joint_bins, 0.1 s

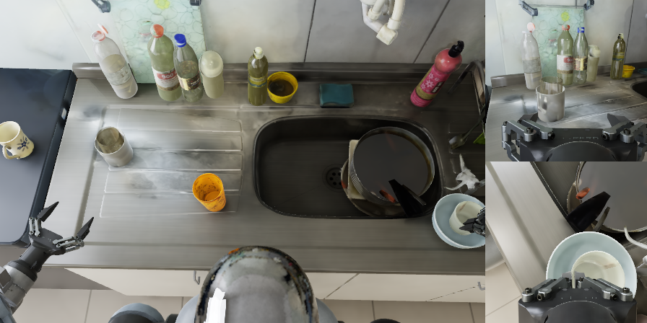R joints -154 16 126 100 17 -21 -83, 303 -525 233, 15 19 -97, 88 -48 4, 5. L joints 105 -67 -100 -117 -39 23 64, 302 457 295, 90 -35 -26, -36 -93 -1, 103. Camera -1 3 1209, 44 4 -90, 4 -100 -3

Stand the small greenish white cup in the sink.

108 129 150 127 133 128 127 0 128 128 128 128 128 128 128 255
